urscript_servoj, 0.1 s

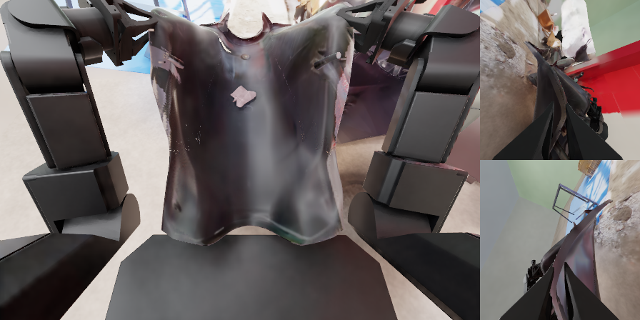R joints -32 8 -9 -104 -75 -30 69, 647 -174 565, 68 73 -8, 21 -30 -93, 14. L joints 32 -12 6 111 66 38 -73, 626 191 563, 72 -65 -24, -13 -46 88, 17. Torso joints 328. Base. Camera 220 25 751, 50 0 -86, 0 -100 0
servoj([-0.5626, 0.1344, -0.1595, -1.8080, -1.3045, -0.5186, 1.2043]) # right
rq_move(220) # right
servoj([0.5579, -0.2054, 0.1014, 1.9356, 1.1469, 0.6718, -1.2781]) # left
rq_move(212) # left
set_torso([0.328])
set_base([0.000, 0.000, 0.0000])

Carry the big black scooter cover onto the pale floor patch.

servoj([-0.5471, 0.1330, -0.1441, -1.8077, -1.2961, -0.5158, 1.2059]) # right
rq_move(255) # right
servoj([0.5485, -0.2119, 0.0998, 1.9159, 1.1491, 0.6582, -1.2804]) # left
rq_move(255) # left
set_base([0.000, 0.000, -0.0002])
